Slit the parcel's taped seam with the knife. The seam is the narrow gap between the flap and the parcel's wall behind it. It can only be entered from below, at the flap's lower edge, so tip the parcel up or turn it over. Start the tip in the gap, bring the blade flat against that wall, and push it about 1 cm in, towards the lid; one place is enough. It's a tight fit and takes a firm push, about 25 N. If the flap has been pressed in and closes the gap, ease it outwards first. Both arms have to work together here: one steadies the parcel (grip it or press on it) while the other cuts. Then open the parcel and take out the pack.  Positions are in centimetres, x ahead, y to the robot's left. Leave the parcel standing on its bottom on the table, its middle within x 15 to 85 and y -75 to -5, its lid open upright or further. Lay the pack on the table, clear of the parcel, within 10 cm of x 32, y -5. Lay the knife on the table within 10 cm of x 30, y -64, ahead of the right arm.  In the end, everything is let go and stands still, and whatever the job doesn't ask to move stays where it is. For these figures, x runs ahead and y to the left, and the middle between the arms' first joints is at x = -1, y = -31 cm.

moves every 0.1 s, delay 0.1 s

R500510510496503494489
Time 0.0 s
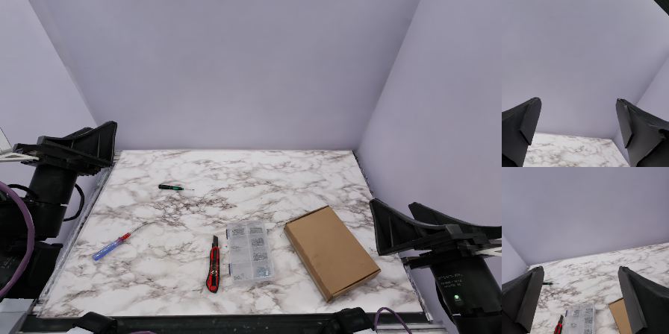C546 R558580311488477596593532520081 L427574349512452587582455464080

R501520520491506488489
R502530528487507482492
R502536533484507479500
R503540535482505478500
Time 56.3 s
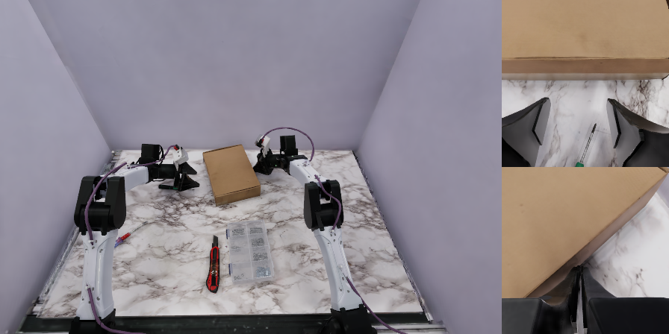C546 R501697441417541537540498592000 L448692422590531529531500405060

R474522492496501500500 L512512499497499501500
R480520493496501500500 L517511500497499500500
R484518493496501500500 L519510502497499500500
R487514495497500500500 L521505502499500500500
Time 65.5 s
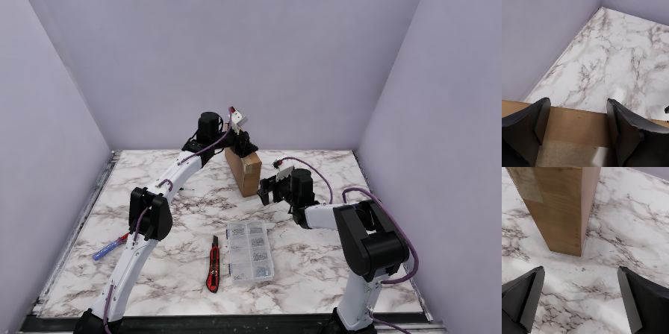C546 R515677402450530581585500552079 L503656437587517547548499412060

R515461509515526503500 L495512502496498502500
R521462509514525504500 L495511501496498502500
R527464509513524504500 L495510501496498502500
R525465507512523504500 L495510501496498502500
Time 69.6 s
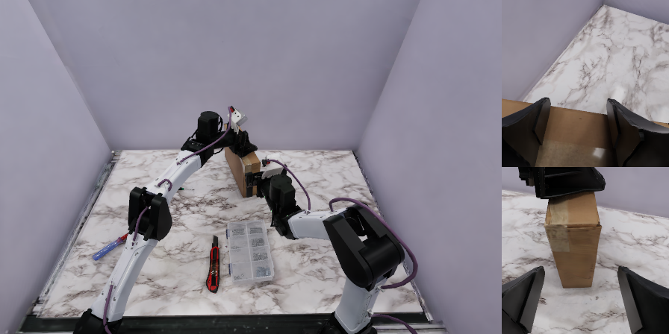C546 R507664403468510594595500532079 L502656437586518548549498413060

R491494511500492501500 L499509501
R492495507500494501500 L499509501
R493495504500495501500 L499509501
R494496503500497501500 L499509501
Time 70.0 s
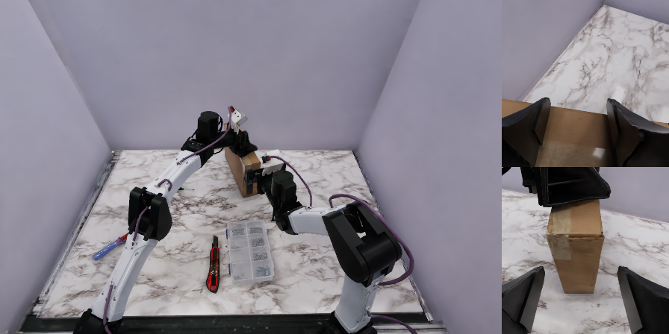C546 R506664405464510593593501536079 L502656437586518548549498413060

R495495503 L500509501
R496494504 L499509501
R497495503 L499509501
R498497502 L499509501
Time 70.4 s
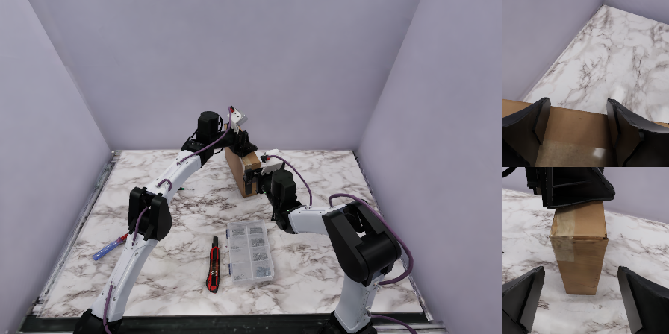C546 R505663405462509592592501538079 L502656437586518548549498413060

L499509501
L500509501
L500509501
L499509501
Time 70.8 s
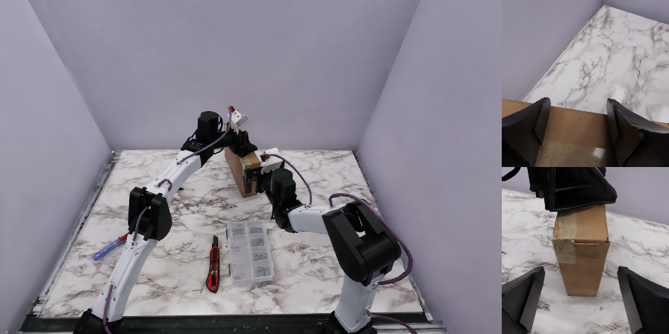C546 R505663405461510592592501539079 L502656437586518548549498413060

L499509501
L499509501
R497500510 L500509501
R493500519 L500509501
R490501526 L499509501
R489504527 L499509501
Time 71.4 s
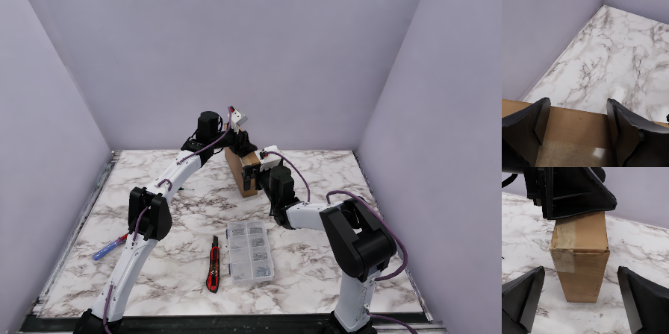C546 R503662409462509592592501538079 L502656437586518548549498413060

R493504517 L499509501
R493504515 L499509501
R494503513 L499509501
R493502516 L500509501
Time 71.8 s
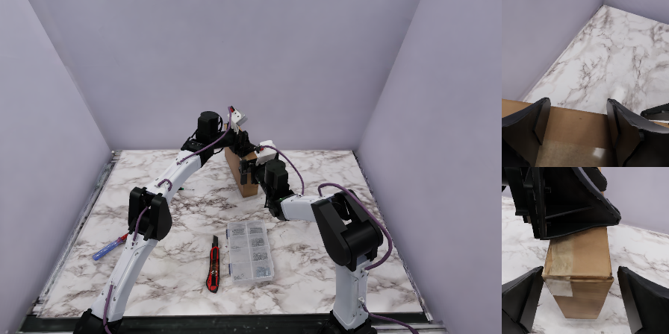C546 R501663416462509592592501538079 L502656437586518548549498413060

R495503511 L499509501
R496504508 L499509501
R497503507 L500509501
R496501508 L499509501
